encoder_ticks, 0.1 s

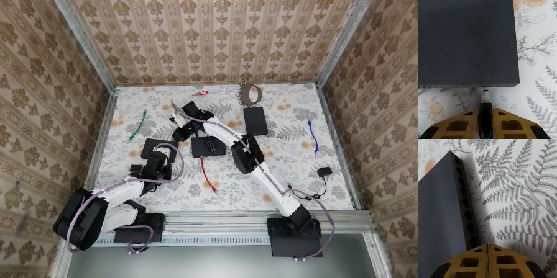R joints 41 162 144 -37 -40 1, 391 208 22, -12 76 -64, 78 -33 -54, 0. L joints -27 65 14 -1 -11 -13, 244 228 25, 63 -8 -78, -12 -99 0, 9. Camera -161 -9 975, 50 5 -86, 4 -100 -3
2515,3890,3685,1623,1597,2063,0,1737,2783,2203,2040,1924,1900,9

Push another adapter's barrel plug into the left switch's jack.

2515,3890,3685,1624,1597,2063,0,1742,2792,2202,2051,1926,1908,0
